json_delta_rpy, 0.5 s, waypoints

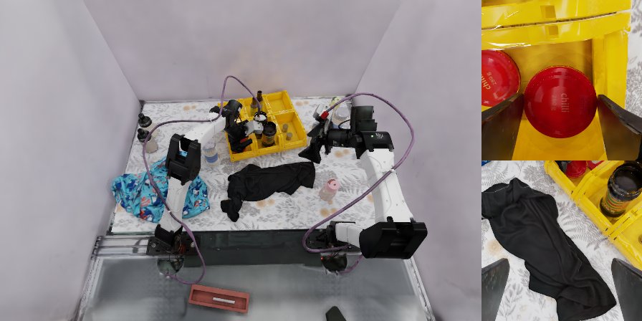R 277 -190 276, 41 80 -44, 89 -46 -1, 90. L 433 41 51, 8 -47 -88, -99 -13 -2, 65. Camera -188 19 949, 51 2 -86, -1 -100 -3

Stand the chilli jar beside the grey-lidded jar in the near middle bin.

{"right": {"position": {"x": 0.0, "y": 0.0, "z": 0.1}, "rotation": {"roll": 0.0, "pitch": 0.1, "yaw": 0.0}, "grip": 1.00}, "left": {"position": {"x": 1.6, "y": -3.3, "z": -17.7}, "rotation": {"roll": -0.1, "pitch": -1.5, "yaw": 0.9}, "grip": 0.27}}
